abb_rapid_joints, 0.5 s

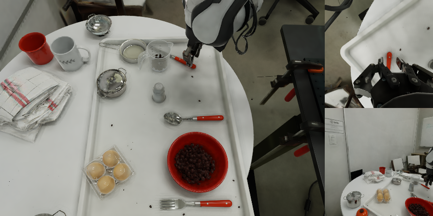R joints -9 42 -10 -125 25 165 -12, 487 -196 45, -1 0 -100, 48 88 0, 42. Camera 567 308 645, 2 -45 -89, -100 -5 0
MoveAbsJ [-8.7,42.0,-10.0,-124.6,25.3,164.8,-11.7], vmax, fine, tool0;
g_MoveTo 41.9;

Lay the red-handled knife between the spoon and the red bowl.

MoveAbsJ [-10.5,46.5,-8.1,-120.7,26.1,166.4,-12.5], vmax, fine, tool0;
g_MoveTo 42.2;
